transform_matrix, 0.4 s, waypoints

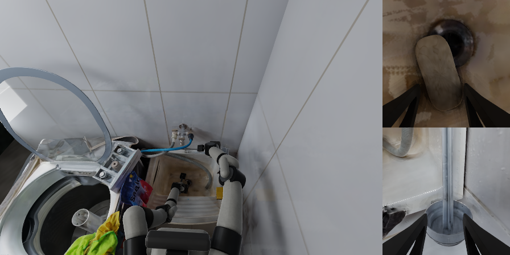R 583 -175 97, 35 -20 -91, 92 -8 37, 45. L 483 50 -277, 36 -22 -91, -24 -96 14, 54. Camera -91 -49 1108, 66 4 -75, 4 -100 -1
right matrix: 0.148 0.925 0.350 0.583 0.976 -0.080 -0.204 -0.175 -0.161 0.372 -0.914 0.097; gripper: 0.045
left matrix: 0.902 -0.239 0.359 0.483 -0.167 -0.961 -0.219 0.050 0.397 0.138 -0.907 -0.277; gripper: 0.054

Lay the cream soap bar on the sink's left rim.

right matrix: 0.154 0.924 0.350 0.584 0.975 -0.086 -0.204 -0.173 -0.158 0.373 -0.914 0.098; gripper: 0.046
left matrix: 0.900 -0.242 0.362 0.485 -0.170 -0.960 -0.221 0.049 0.401 0.137 -0.906 -0.276
